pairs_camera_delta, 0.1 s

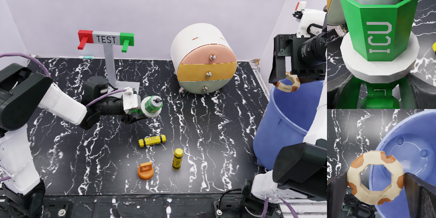R 318 -84 614, -5 4 100, 100 -2 5, 70. L -64 2 839, 94 0 34, 9 96 -25, 46. Camera 708, 6 -69 -72

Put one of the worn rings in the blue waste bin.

R: position x=+54 y=+17 z=-5 rotation rx=-2.1 ry=+14.5 rz=+18.4 grip=-41 | L: position x=-2 y=-1 z=+1 rotation rx=+0.0 ry=-0.3 rz=-0.3 grip=-11
